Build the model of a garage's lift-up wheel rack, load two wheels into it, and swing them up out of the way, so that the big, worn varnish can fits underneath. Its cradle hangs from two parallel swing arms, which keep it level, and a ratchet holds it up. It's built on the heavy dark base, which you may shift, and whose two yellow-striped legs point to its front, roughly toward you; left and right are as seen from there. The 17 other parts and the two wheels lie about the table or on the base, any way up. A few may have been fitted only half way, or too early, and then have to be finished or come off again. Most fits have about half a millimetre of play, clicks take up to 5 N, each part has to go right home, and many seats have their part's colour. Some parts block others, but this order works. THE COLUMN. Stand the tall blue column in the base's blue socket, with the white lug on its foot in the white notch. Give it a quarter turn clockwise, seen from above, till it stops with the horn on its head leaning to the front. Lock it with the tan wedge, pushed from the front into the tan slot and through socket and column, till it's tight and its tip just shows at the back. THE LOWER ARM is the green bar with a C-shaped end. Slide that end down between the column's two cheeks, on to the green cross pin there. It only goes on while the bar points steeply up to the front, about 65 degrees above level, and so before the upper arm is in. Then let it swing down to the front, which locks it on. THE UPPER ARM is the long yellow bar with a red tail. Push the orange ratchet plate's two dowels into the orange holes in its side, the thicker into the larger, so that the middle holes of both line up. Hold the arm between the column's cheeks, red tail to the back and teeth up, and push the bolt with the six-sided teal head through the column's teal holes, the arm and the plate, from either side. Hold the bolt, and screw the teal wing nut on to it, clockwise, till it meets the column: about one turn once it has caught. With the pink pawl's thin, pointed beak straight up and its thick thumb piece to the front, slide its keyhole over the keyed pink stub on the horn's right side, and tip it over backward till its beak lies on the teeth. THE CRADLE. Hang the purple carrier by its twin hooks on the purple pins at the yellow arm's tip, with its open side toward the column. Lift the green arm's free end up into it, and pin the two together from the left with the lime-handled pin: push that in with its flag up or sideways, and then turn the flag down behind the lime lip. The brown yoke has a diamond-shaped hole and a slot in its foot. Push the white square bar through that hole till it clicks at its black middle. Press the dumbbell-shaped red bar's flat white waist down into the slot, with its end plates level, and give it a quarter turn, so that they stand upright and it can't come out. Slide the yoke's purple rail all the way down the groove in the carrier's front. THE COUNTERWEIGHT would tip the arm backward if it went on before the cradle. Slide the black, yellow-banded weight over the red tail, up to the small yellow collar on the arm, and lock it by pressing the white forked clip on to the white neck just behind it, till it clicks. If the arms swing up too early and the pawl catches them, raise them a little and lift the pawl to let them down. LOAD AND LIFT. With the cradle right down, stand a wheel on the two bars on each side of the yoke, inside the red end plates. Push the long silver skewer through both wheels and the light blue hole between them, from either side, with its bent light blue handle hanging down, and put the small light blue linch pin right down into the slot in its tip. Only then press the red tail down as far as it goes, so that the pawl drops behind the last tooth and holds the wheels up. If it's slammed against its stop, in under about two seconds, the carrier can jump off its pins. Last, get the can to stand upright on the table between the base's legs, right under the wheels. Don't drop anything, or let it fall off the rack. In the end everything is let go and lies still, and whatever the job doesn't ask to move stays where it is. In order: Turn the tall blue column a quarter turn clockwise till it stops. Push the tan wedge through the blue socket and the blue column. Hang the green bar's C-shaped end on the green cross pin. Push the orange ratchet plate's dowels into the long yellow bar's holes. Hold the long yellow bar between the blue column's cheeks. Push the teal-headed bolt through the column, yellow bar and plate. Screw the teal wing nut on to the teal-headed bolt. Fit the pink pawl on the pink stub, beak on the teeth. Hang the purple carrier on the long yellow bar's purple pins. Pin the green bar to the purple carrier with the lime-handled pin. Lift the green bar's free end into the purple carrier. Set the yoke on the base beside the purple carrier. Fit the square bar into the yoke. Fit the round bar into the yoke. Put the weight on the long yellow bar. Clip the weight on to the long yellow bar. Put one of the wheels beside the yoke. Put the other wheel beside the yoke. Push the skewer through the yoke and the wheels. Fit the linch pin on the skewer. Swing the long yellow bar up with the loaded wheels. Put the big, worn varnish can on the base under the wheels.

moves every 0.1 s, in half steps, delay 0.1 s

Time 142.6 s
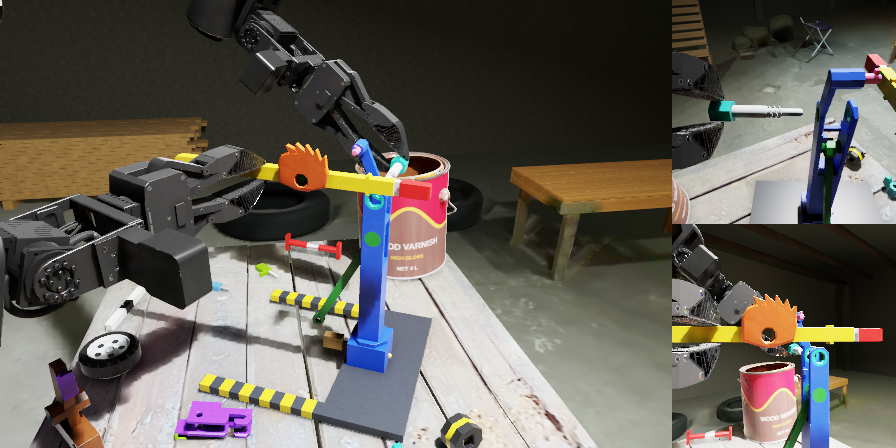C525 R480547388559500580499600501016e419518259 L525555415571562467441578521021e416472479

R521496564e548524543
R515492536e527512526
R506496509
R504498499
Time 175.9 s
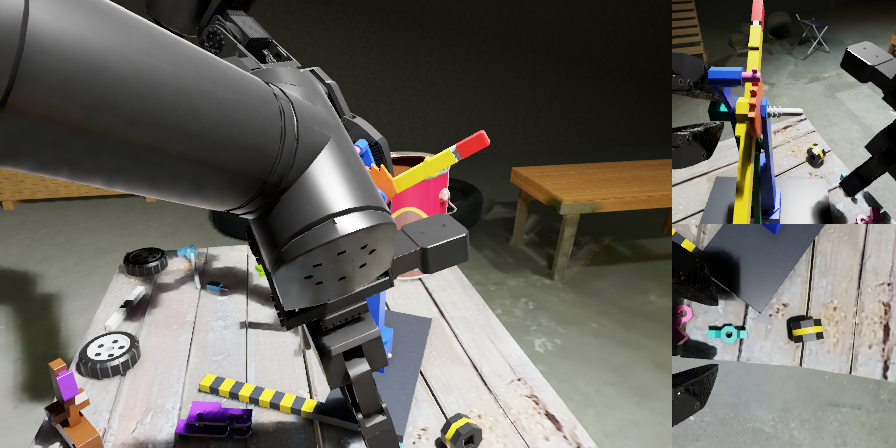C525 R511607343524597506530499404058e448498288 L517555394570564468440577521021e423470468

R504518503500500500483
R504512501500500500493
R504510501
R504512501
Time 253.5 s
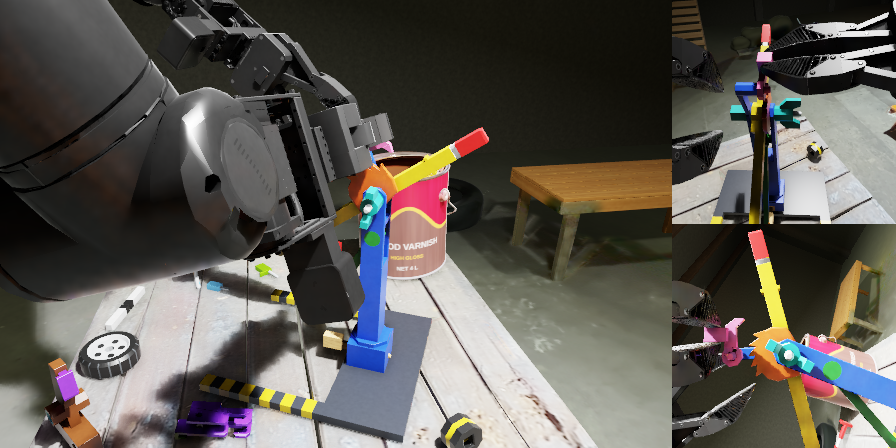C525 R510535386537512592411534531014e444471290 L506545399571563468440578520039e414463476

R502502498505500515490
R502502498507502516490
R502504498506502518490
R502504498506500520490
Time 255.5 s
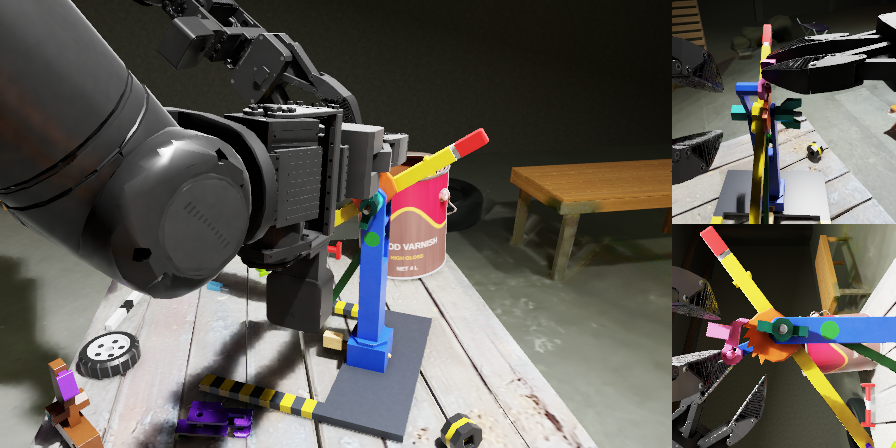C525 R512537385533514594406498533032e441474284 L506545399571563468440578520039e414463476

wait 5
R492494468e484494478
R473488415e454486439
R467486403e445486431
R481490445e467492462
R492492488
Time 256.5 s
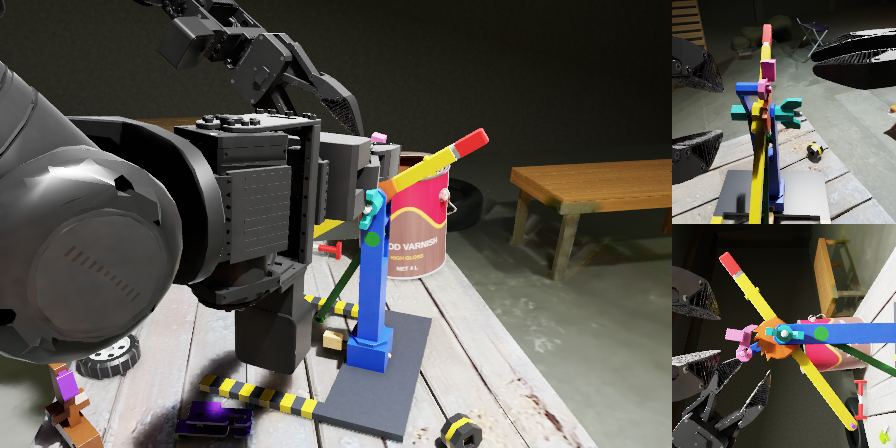C525 R508536371533514593406498534032e436473276 L506545399571563468440578520039e414463476

R497496504
R497498504
R498498502
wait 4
R509502498500504502500e502498502
R534512493495512505500e505498507
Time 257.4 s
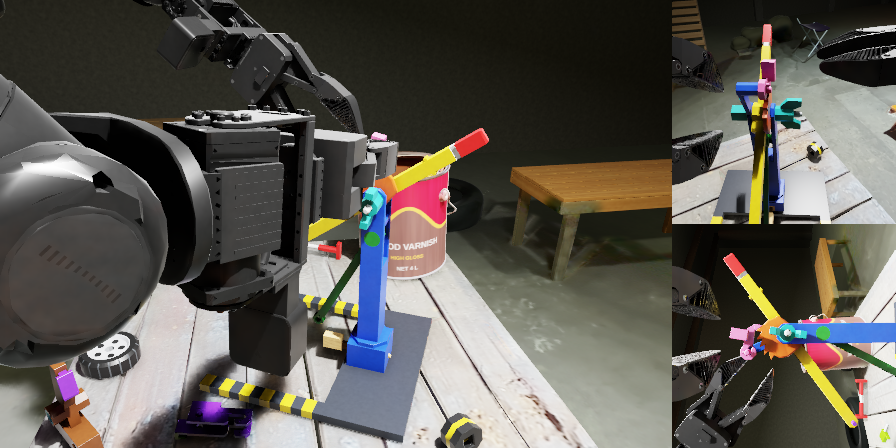C525 R507535371533514594406498533032e435472275 L506545399571563468440578520039e414463476

R571524482490524510500e508496512
R604530473487536512500e512494519
R621538460484544517500e517494526
R621552450483550523500e518492530
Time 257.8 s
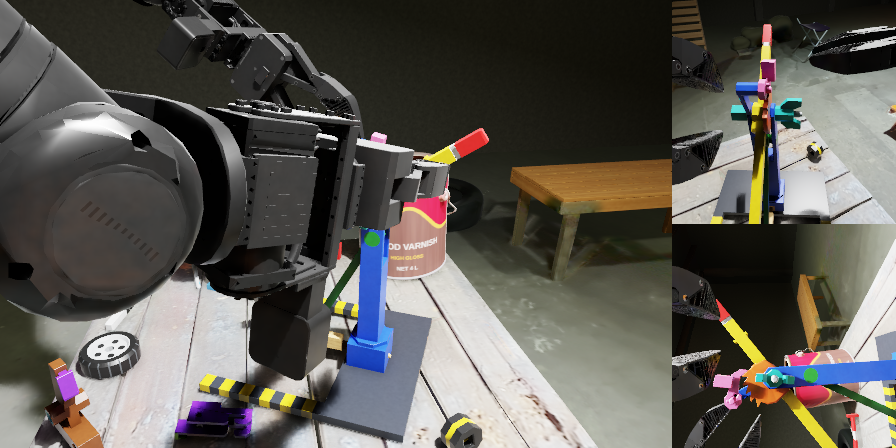C525 R523541366549524584415494552032e436471278 L506545399571563468440578520039e414463476

R617552441481554525500e519492535
R596558441480552528500e521492537
R576558442481552533500e522492541
R545558450482550535500e520492543
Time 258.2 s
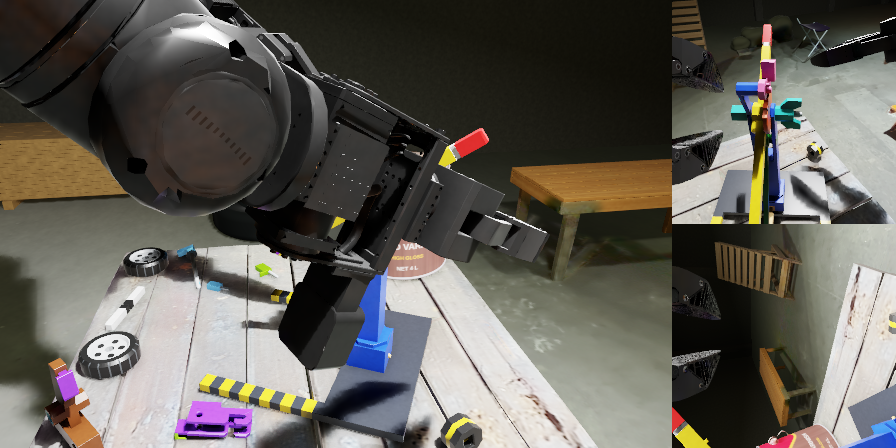C525 R545553353569547555443489582032e440469285 L506545399571563468440578520039e414463476

R516556464482544537500e520494543
R488552481484536539500e518496541
R468542495486530538500e516496538
R453534509488522536500e513496535
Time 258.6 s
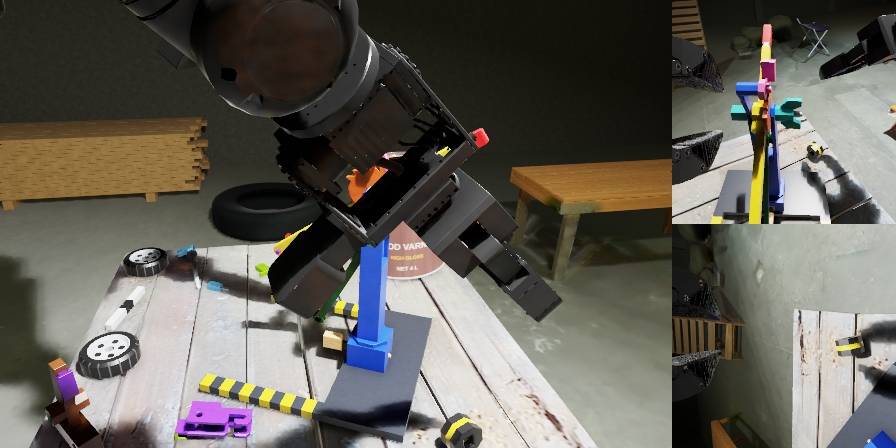C525 R546565345565572525474490596032e443467293 L506545399571563468440578520039e414463476

R447526517491516533500e512498531
R451518520492510527500e509500526
R459510520494506521500e506500520
R475506513498504512500e504502511
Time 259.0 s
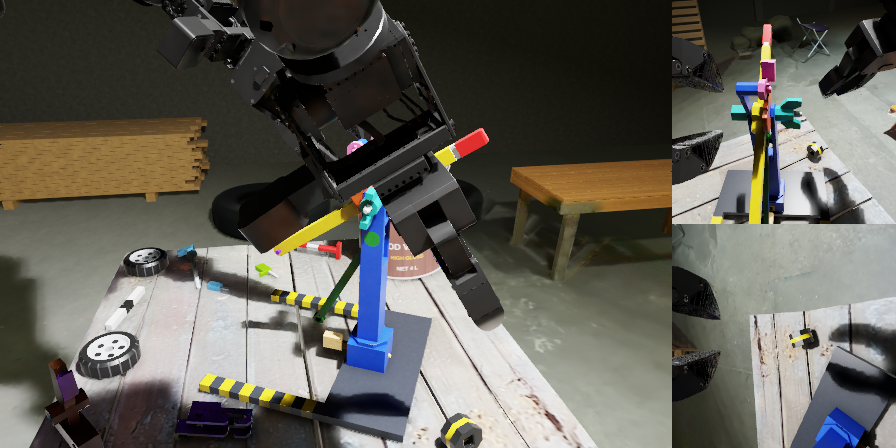C525 R535570348549586514486492599032e445466299 L506545399571563468440578520039e414463476

R492502507e501502504
R498504500
hold
hold
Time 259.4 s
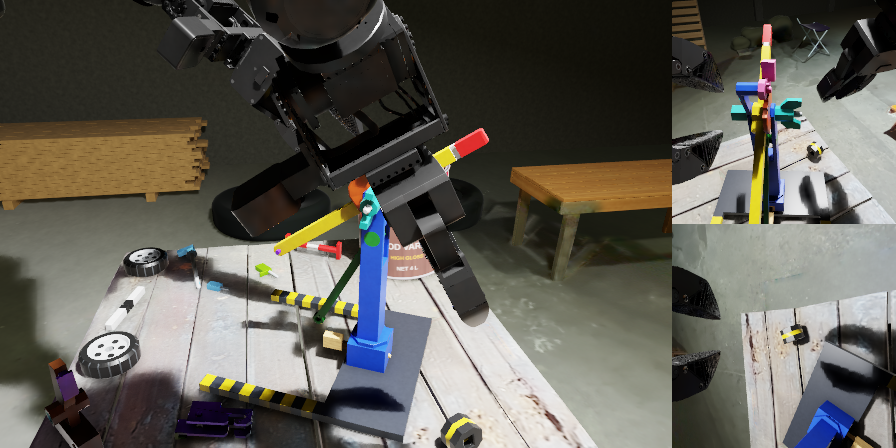C525 R533571349547588513487492599032e446467300 L506545399571563468440578520039e414463476

hold
R486518499499502506500e505508503
R453554502495506522500e515526507
R406598509493512542500e526554514
R361626520492514556500e531578517
R322630528490510567500e531596517
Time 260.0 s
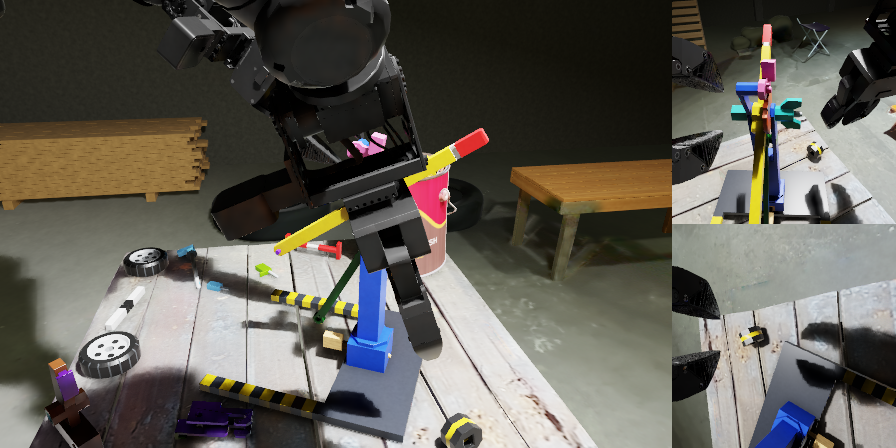C525 R520584349528596506495495600032e449474302 L506545399571563468440578520039e414463476

R300614536493504572500e527606518
R305586541498500569500e519604516
R329558535499496561500e512596513
R371532528500496547500e504578511
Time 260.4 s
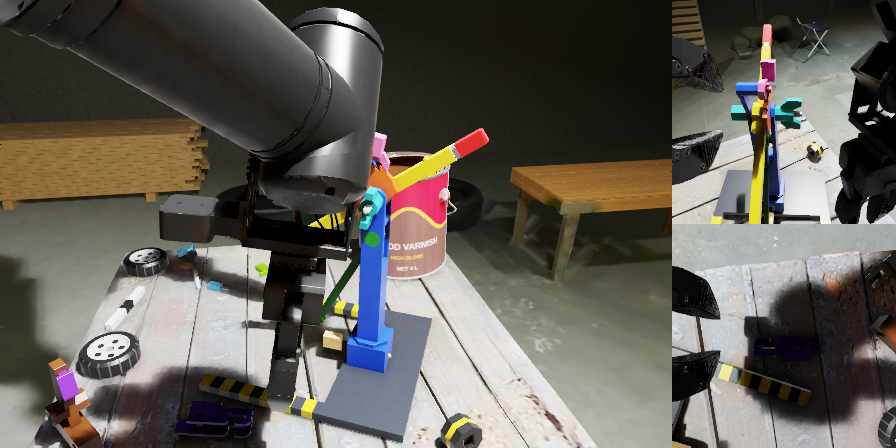C525 R481604355480598500499500600032e454492305 L506545399571563468440578520039e414463476

R423516518502498529500e501550506
R469506510502498511500e500522502
R497502504
hold
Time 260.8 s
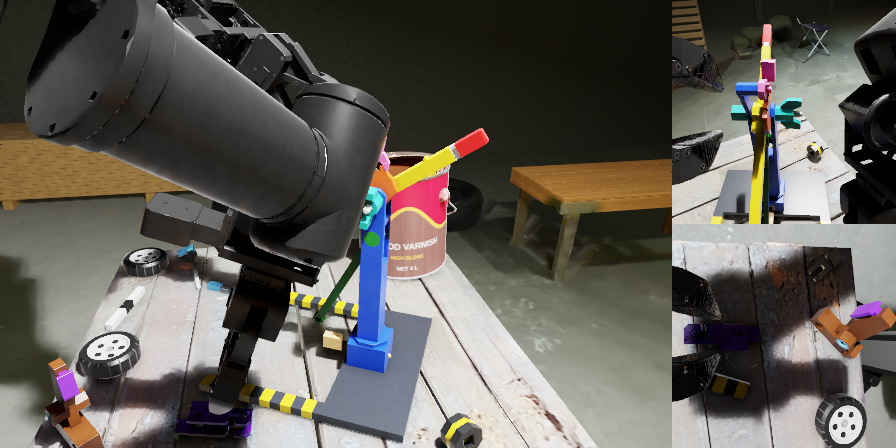C525 R467607358463593500497499600032e454501306 L506545399571563468440578520039e414463476

hold
hold
hold
R500502500500500500518
R498504500500500500518
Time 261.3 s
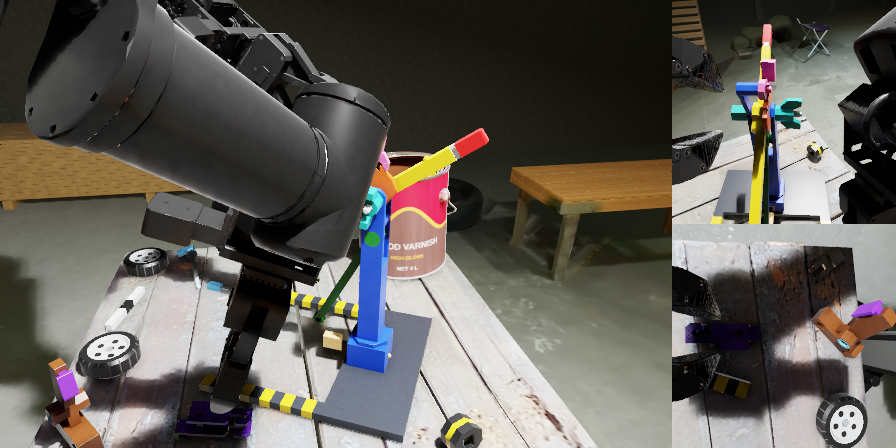C525 R467607358463593500497499600032e454501306 L506545399571563468440578520039e414463476

R498504500500500500514
R498504502502502500505
R498506502
R496506499
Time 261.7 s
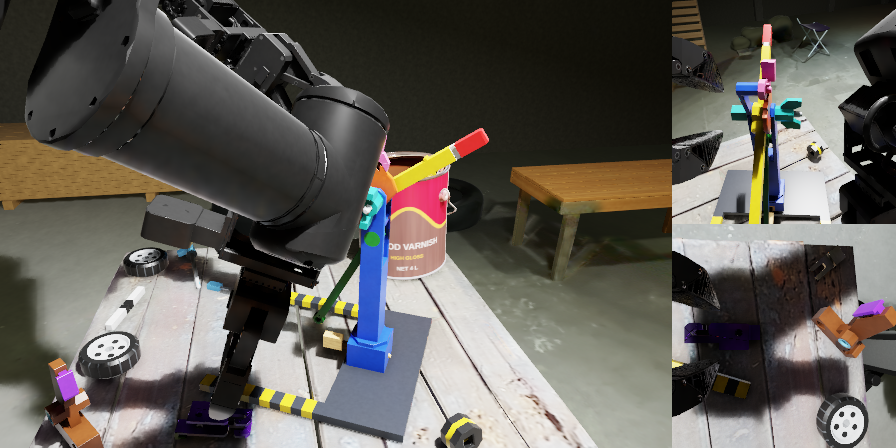C525 R467607358463593500497498600049e454502306 L506545399571563468440578520039e414463476

R498504500
R498504502
R498506502
R498506500
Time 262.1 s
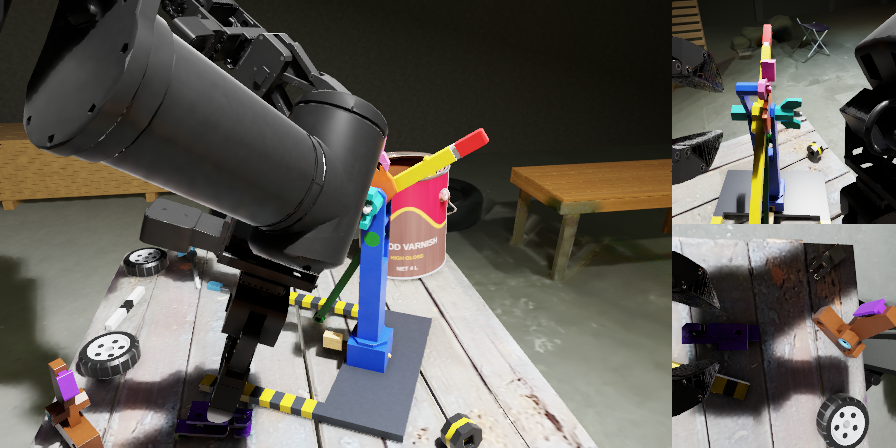C525 R466608358463593501497498600049e454502305 L506545399571563468440578520039e414463476

R498506500
hold
R498504502
R498504502
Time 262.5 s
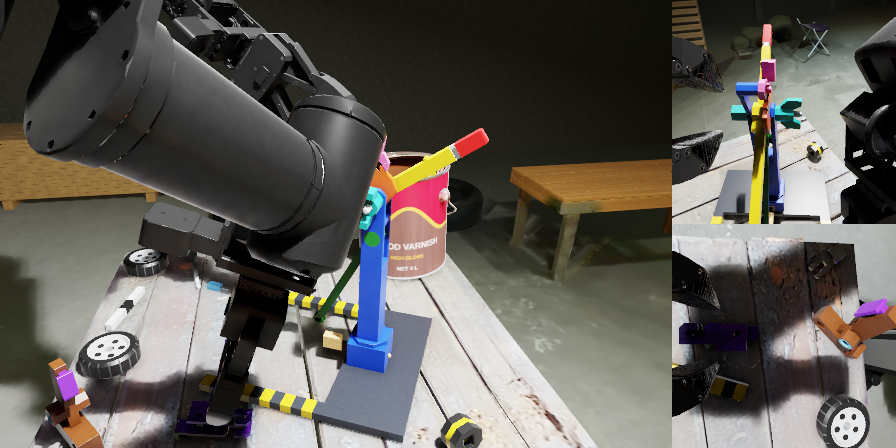C525 R466609358463593501497498600049e454503305 L506545399571563468440578520039e414463476

R498504502
R496506501
R496506501
R496506501
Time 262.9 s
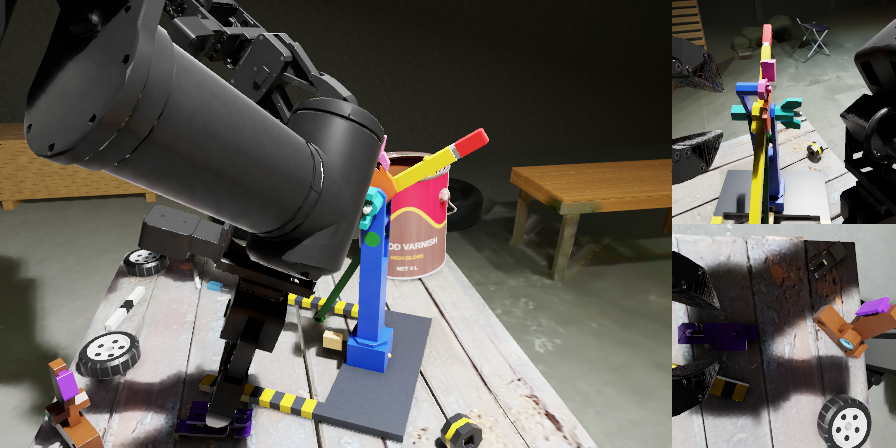C525 R466610358463593501498498600049e454503306 L506545399571563468440578520039e414463476

R496506501
R496506501
R496506501
R498506502498498502500
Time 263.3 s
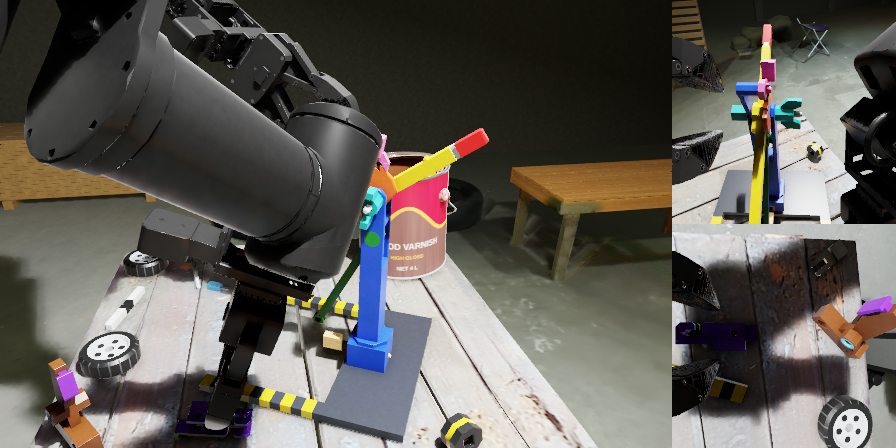C525 R466611358463593501498498600049e454504306 L506545399571563468440578520039e414463476

R498506502
R498504502
R498502500
R498504500
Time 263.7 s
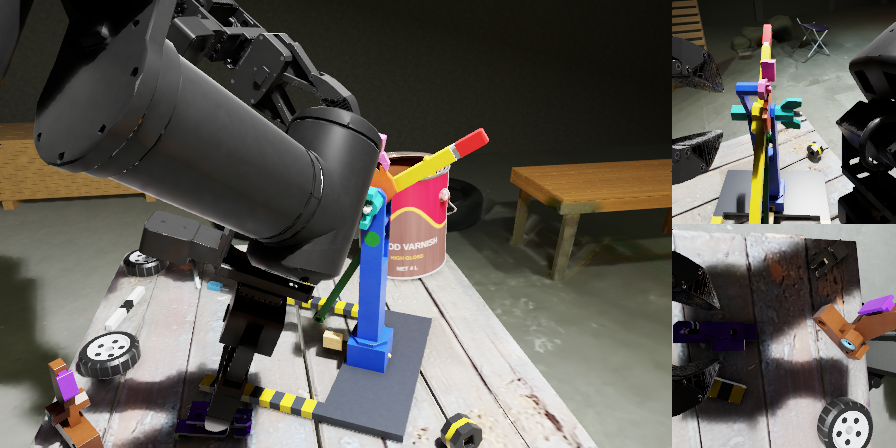C525 R465612359463593500496499600049e454504307 L506545399571563468440578520039e414463476

R496506499
R496506499
R496506499
R496506499
R496504499
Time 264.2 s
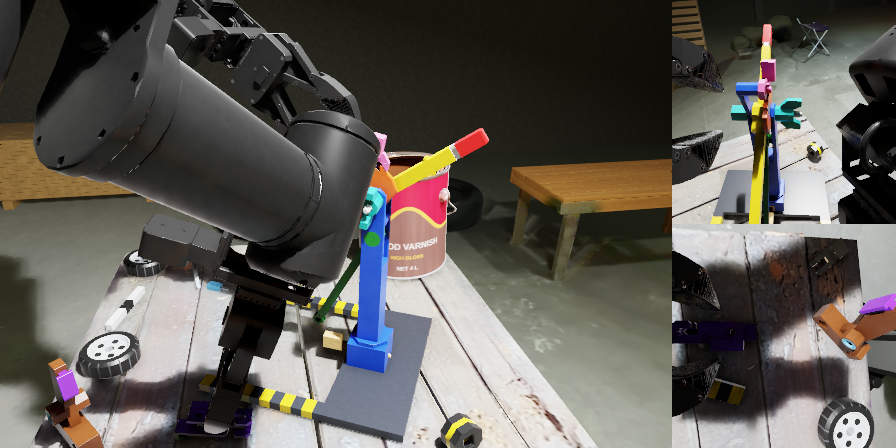C525 R465613359463593500497499600049e454505307 L506545399571563468440578520039e414463476

R498504500
R498506502
R496506501
R498506500
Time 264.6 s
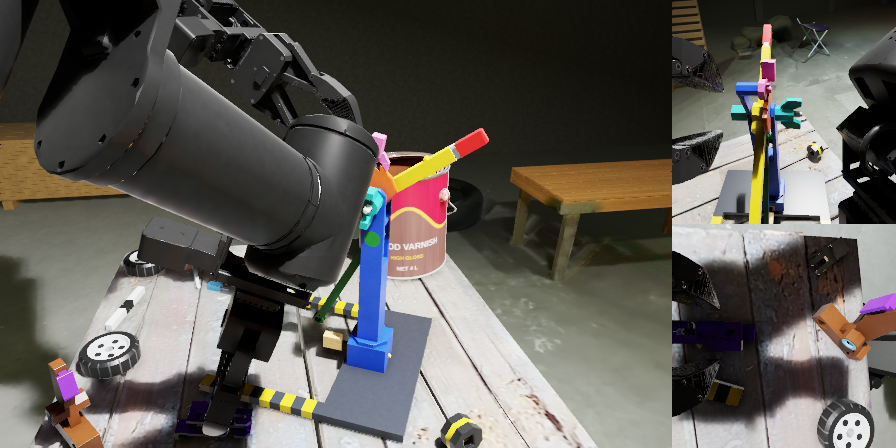C525 R465614359463593500497499600049e454505307 L506545399571563468440578520039e414463476

R498506500
R496506499
R498504500
R498504500
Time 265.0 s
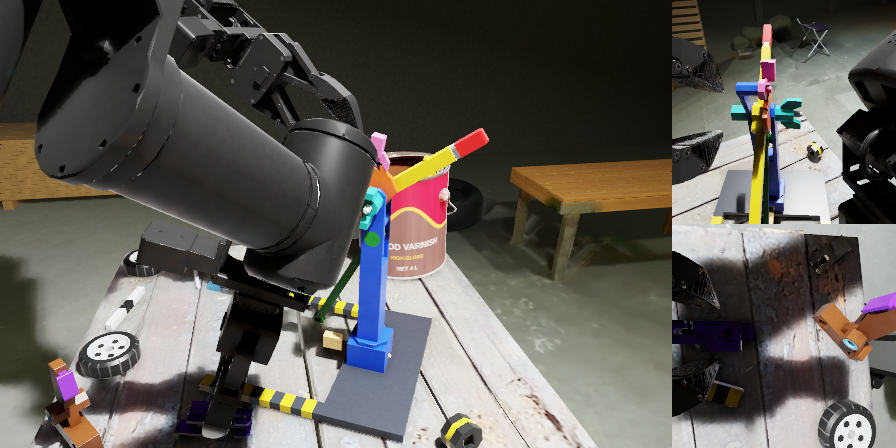C525 R464614359463593500497499600049e454506307 L506545399571563468440578520039e414463476

R496504501
R496506501
R496506501
R496506499
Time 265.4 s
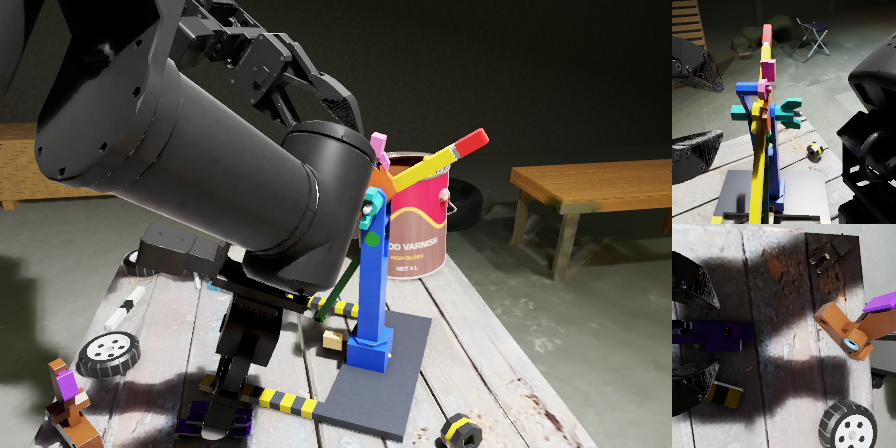C525 R464615359463593500497499600049e454506307 L506545399571563468440578520039e414463476

R496506499
R498504500
hold
hold
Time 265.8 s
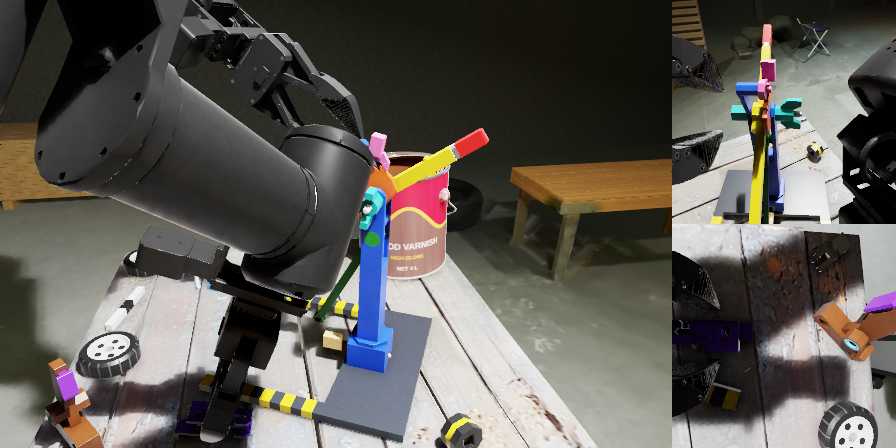C525 R464616359463593500497499600049e454506307 L506545399571563468440578520039e414463476

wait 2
R498502500500500500460
R500500500500500500460
R500500500500500500460
R500500500500500500470
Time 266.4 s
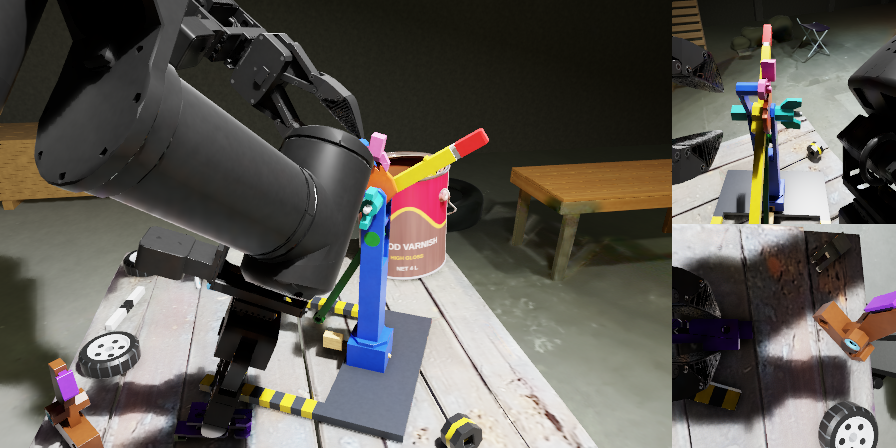C525 R464616359463593500497499600031e454506307 L506545399571563468440578520039e414463476

R500500500500500500470
R500500500500500500470
R500488500
R500476500
R502442500
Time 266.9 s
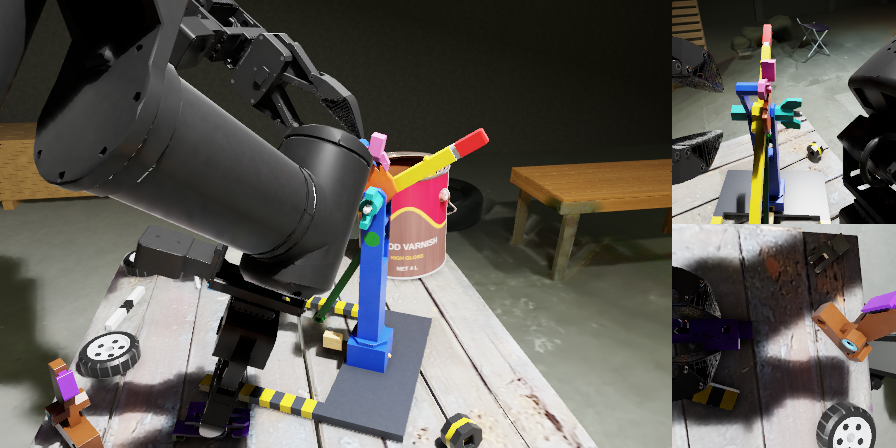C525 R463615358462593499496499600031e454505307 L506545399571563468440578520039e414463476

R506414499
R508438502
R508476502
hold
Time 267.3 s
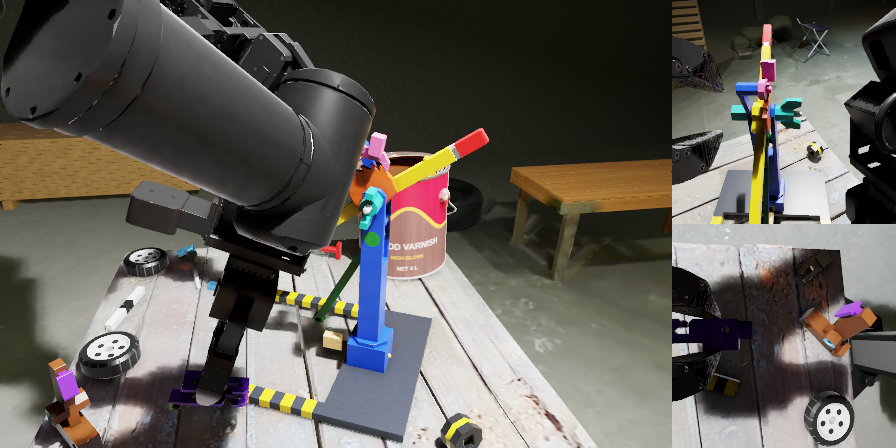C525 R463604358463593500497499600031e453499303 L506545399571563468440578520039e414463476

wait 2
R500500498e499498496
R504500493503498496490e497496485
R505502485506496491490e492494470
R508500479511494486490e487490454
R508498479514492482490e481488445
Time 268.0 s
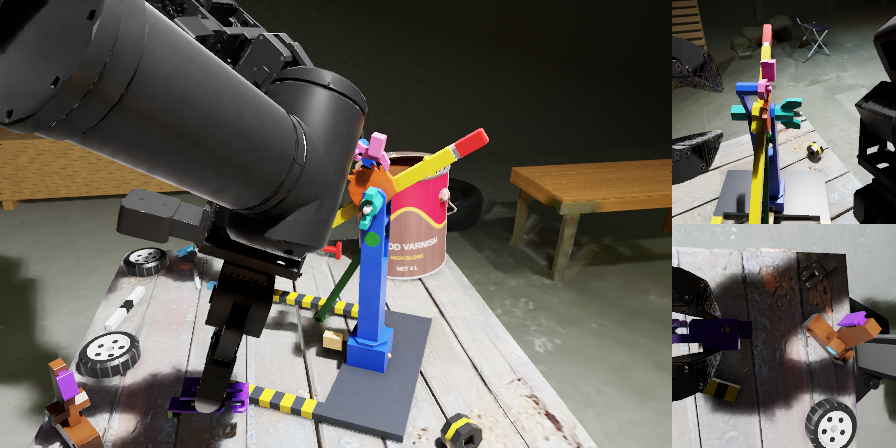C525 R464605356466594501494497600031e452498299 L506545399571563468440578520039e414463476

R512494480517488479490e475488435
R514490484521486476490e470488430
R515482489524486472490e463488425
R516474493525484470490e455490423
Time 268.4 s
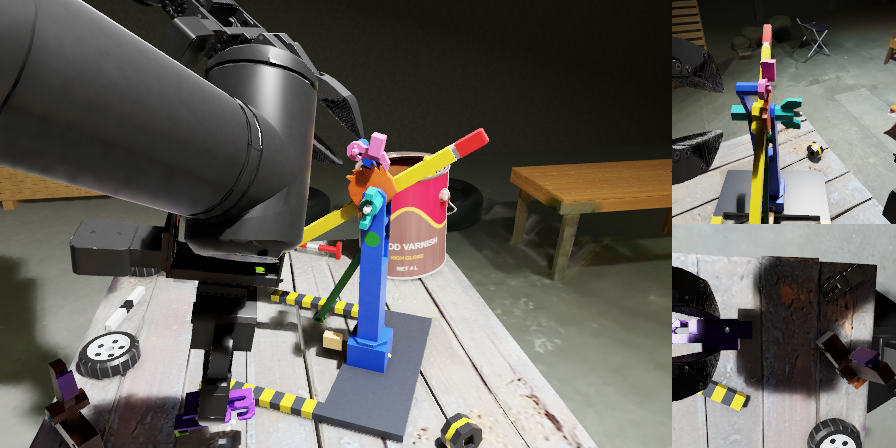C525 R467604352481598511484486598031e447496286 L506545399571563468440578520039e414463476

R516466501527480469490e452492427
R516460510527480467490e447494430
R516452514528480465490e445494433
R511446517525480467490e443496439
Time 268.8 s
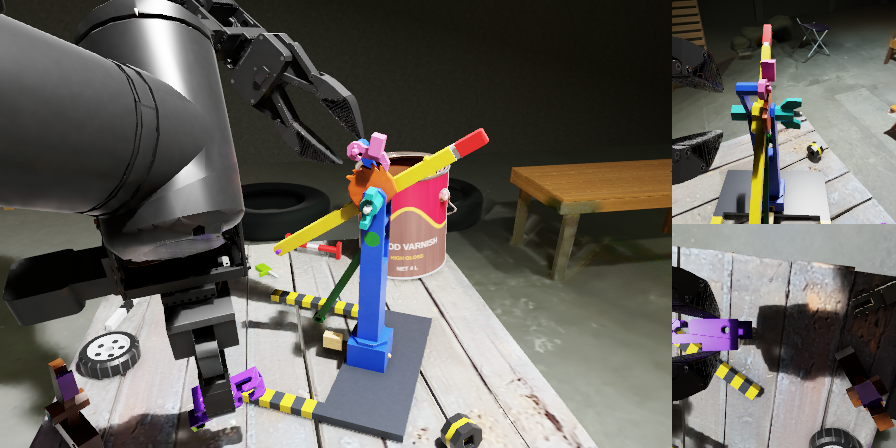C525 R470598352501596528467474591031e437495272 L506545399571563468440578520039e414463476

R508444518523480468490e448500448
R506448520520482472490e452500457
R505454515515486477490e460502467
R503464513510488482490e470502477
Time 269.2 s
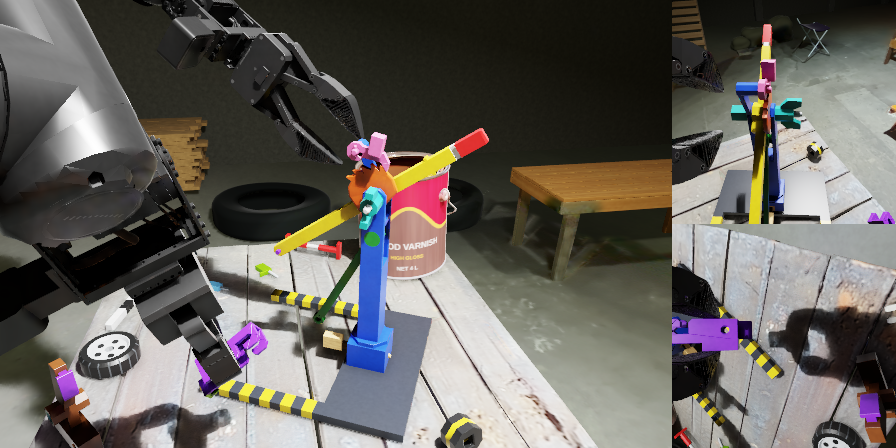C525 R472589355516589543449470581031e427494262 L506545399571563468440578520039e414463476

R502476509506492489490e481500486
R499488504503498495490e491500494
R502494500
hold
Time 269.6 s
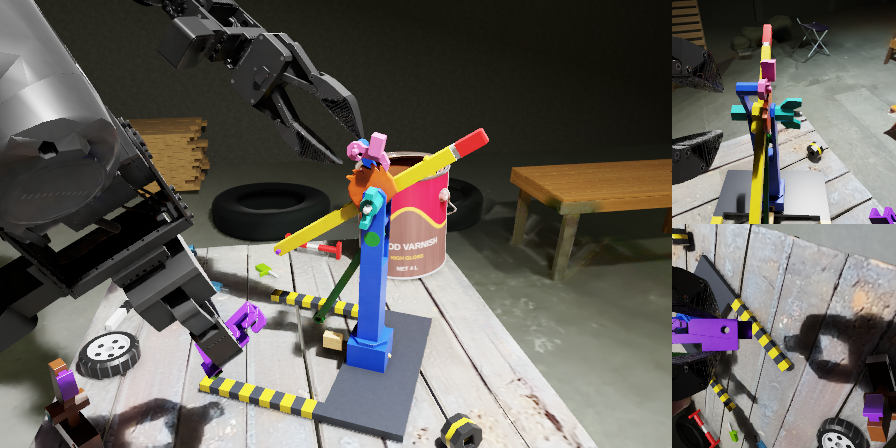C525 R472585356520586547444470577031e424495259 L506545399571563468440578520039e414463476

hold
hold
R506502501e502500500
R520508504501500494490e504504503
R538518506503502486490e507508506
